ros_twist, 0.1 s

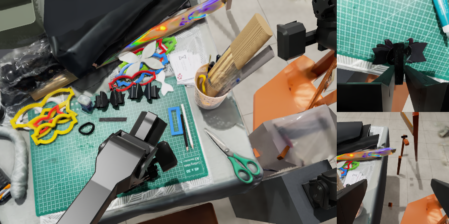R 350 -303 276, 76 2 -64, 3 -100 1, 86. L 185 119 77, -1 1 -100, 16 -99 -1, 12. Camera 96 72 778, 30 -10 -95, -32 -95 0

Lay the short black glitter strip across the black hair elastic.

right_twist: {linear: {x: 0.000, y: 0.000, z: 0.000}, angular: {x: 0.00, y: 0.00, z: 0.00}}
right_gripper: {position: 0.086}
left_twist: {linear: {x: -0.002, y: -0.001, z: -0.057}, angular: {x: 0.00, y: 0.00, z: 0.00}}
left_gripper: {position: 0.009}
